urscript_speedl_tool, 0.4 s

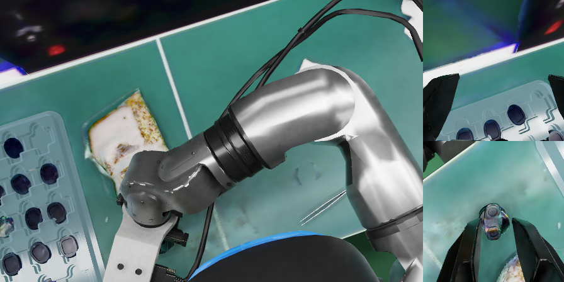R -77 619 -1, -9 93 -36, -96 1 26, 27. L -315 553 154, 5 61 79, 100 -3 -4, 82. Camera 661, 0 98 21, 100 0 0

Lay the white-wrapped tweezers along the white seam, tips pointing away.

speedl(in_tool([-0.004, -0.001, -0.066, 0.03, -0.01, -0.10]), a=5) # right
rq_move(153) # right
speedl(in_tool([0.000, 0.000, 0.000, 0.00, 0.00, 0.00]), a=5) # left
rq_move(0) # left
